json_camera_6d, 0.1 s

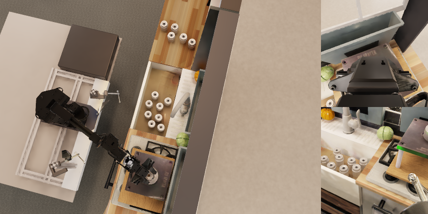R -40 238 995, 52 54 66, -61 78 -16, 29. Camera 1241, 0 -21 -98
{"arm": {"position": [-0.040, 0.238, 0.995], "rotation": [0.599, 0.324, -0.732, -0.611, 0.776, -0.156], "gripper": 0.029}}

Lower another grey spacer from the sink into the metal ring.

{"arm": {"position": [-0.039, 0.240, 1.001], "rotation": [0.601, 0.313, -0.735, -0.611, 0.773, -0.170], "gripper": 0.000}}
